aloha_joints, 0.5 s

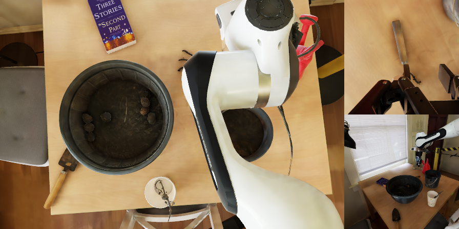R joints -37 43 13 -71 -9 116 -61, 664 -353 199, 2 -1 -100, -62 79 -2, 44. Camera 549 -159 947, 9 0 -100, -46 -89 -4
[-0.640, 0.758, 0.220, -1.241, -0.152, 2.018, -1.070, 0.51]

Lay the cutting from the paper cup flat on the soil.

[-0.588, 0.214, 0.217, -2.044, -0.057, 2.276, -0.380, 0.43]
